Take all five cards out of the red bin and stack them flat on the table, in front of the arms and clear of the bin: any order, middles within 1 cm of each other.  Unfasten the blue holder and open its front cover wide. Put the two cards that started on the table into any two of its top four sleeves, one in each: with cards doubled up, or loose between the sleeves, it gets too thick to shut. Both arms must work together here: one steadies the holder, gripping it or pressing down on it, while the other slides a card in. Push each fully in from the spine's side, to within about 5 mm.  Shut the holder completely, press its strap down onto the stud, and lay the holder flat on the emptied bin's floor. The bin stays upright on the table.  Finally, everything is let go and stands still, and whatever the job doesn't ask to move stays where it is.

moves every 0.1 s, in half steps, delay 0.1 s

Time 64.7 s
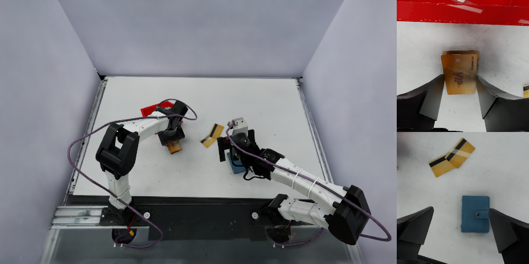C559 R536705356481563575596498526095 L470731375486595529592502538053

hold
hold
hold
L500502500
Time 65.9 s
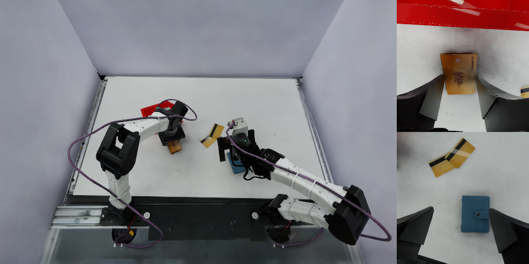C559 R536705356481563575596498526095 L470732376487594530592500540053

L498506499497502503515
L498506499497502503512
L498504499
L497472500
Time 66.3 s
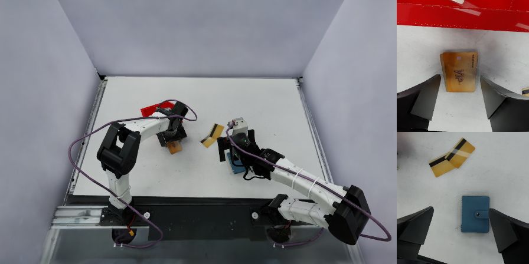C559 R536705356481563575596498526095 L470733375486595529592501540067

L499442502
L499392502506502502500
L505346507512502502500
L493324530519504503500
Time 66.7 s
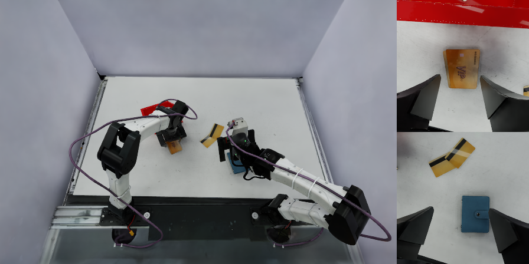C559 R536705356481563575596498526095 L470729375485595527591504540067

L477322546522504505500
L454378576519506508500
L433436600515506513500
L422482610511504515500
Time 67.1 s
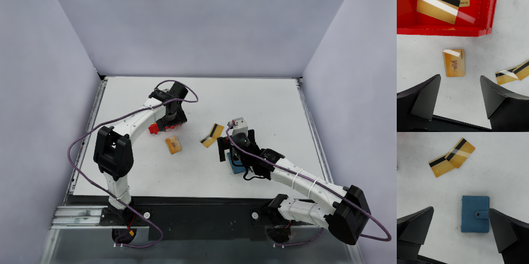C559 R536705356481563575596498526095 L470707385487591538592497539067

L429510611508506515500
L453508592509508511500
L472490582513510506500
L486472559516508503500
